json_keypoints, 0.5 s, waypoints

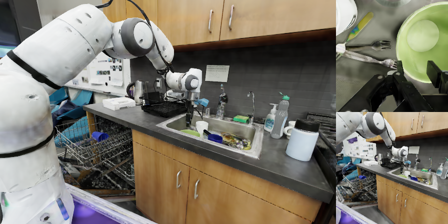R 671 -266 2, -5 3 -100, -100 -1 5, 40. Camera -153 -410 319, 91 32 -28, 34 -94 2
{"arm": {"points": [676.6, -270.5, 121.9, 701.1, -266.2, 0.6, 640.7, -266.7, 3.5]}}

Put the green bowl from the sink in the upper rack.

{"arm": {"points": [699.3, -283.5, 73.9, 716.5, -283.8, -48.6, 657.2, -282.2, -42.3]}}
